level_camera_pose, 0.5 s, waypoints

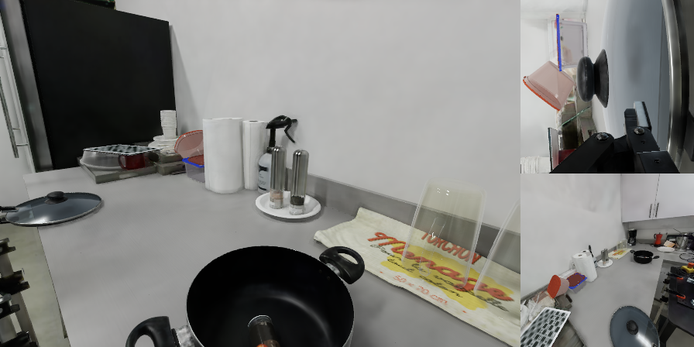R -736 376 707, 80 19 58, -15 98 -11, 26. Camera 391, 1 30 95, 100 -3 0
R316594427580519558485598489026

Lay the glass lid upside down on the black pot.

R316593427580518558486598489000
